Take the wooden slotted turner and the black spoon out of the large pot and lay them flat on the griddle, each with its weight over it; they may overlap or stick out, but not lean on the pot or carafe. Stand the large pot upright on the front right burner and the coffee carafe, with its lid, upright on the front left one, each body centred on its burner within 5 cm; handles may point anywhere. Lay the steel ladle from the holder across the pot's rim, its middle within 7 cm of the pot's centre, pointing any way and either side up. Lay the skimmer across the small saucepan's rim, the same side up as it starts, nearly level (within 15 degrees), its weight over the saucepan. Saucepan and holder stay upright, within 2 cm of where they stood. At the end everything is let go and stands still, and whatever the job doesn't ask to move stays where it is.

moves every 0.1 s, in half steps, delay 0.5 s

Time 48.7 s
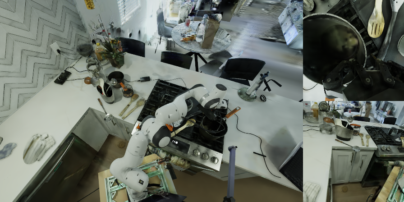C555 R614740379504600493447509584037e506675324

hold
hold
hold
hold
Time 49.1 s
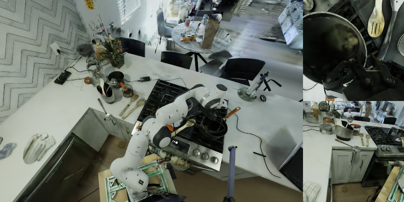C555 R614740379504600493447508584037e507675324

hold
hold
hold
hold
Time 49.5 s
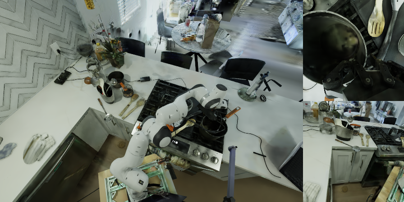C555 R614741379504600493447508584037e507676324

hold
R498484499
R498470499501500498500
R494438501502500497500
R490410501502502497500
R470410510502506497500
R452418520505510496500
R415454542505520496506
R383486559505528496506
R352510575506534494511
R338524583507536493505
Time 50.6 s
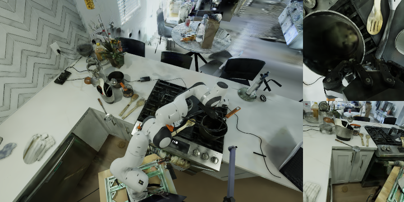C555 R615733381507600494446508584037e507675324

R331528579509538494509
R330530573510538495500
R341528564510538495509
R349526557510536495500
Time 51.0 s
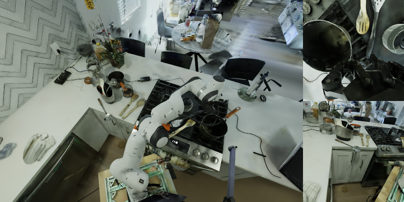C555 R606725389509600498453506588042e501670323

R372524543510532495505
R392520534509528496500
R424516516507522497500
R447512502506516499500
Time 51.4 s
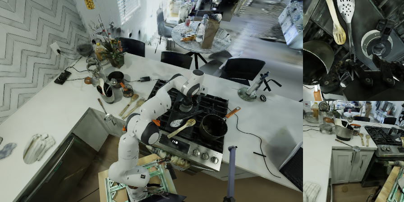C555 R583728406513599499469505595052e487664324

R470508491504512498500
R482506484503508499500
R488504481503506499500
R488504481
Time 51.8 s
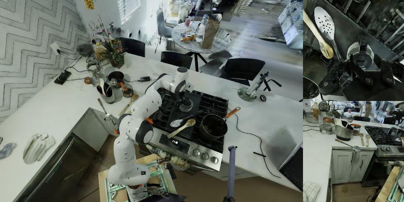C555 R565730417516599501482502598057e478660322

R487504483
R486504484
R486506484
R490508486
